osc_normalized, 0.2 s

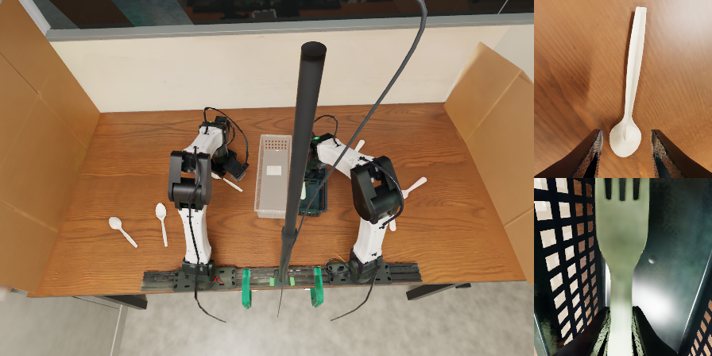R 323 -95 69, 4 15 -99, -11 -98 -15, 16. L 383 200 60, 1 0 -100, -83 56 -1, 37. Camera -199 46 985, 51 -1 -86, -3 -100 -1

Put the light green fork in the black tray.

[-0.004, -0.002, -0.114, 0.002, -0.005, -0.001, 1.00, -0.003, -0.005, -0.083, 0.002, 0.000, -0.004, 0.23]
